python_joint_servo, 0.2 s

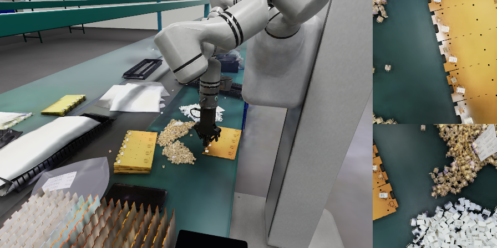R joints 60 80 -151 -112 -111 -75 201, 222 -148 57, 0 1 -100, 92 -40 0, 16. L joints -46 -89 146 125 125 91 -170, 168 153 51, 0 1 -100, -96 27 0, 4. Camera 66 803 479, 22 -85 -48, -97 -25 0
right.servo_j([1.039, 1.397, -2.638, -1.963, -1.943, -1.306, 3.507])
right.gripper.move(0.016)
left.servo_j([-0.808, -1.546, 2.555, 2.179, 2.174, 1.587, -2.974])
left.gripper.move(0.004)

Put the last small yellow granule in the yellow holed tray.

right.servo_j([0.901, 1.235, -2.560, -1.882, -1.876, -1.267, 3.233])
right.gripper.move(0.017)
left.servo_j([-0.938, -1.796, 2.516, 2.044, 2.188, 1.696, -3.211])
left.gripper.move(0.000)
